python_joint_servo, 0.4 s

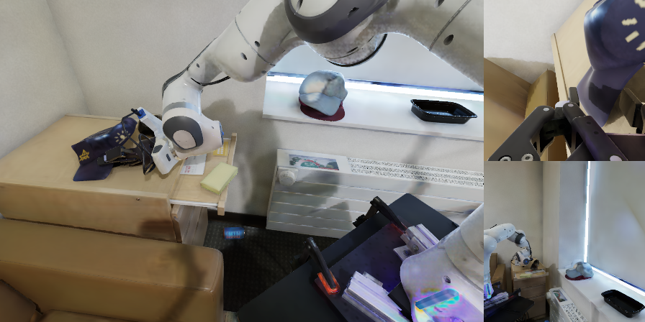R joints 6 72 25 -77 113 145 68, 700 436 25, 45 84 -30, 43 -50 -75, 49. Camera 61 409 485, 63 -45 -63, -53 -84 6
arm.servo_j([0.103, 1.251, 0.435, -1.338, 1.973, 2.535, 1.195])
arm.gripper.move(0.049)

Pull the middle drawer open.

arm.servo_j([-0.010, 1.125, 0.451, -1.567, 2.008, 2.480, 1.099])
arm.gripper.move(0.088)
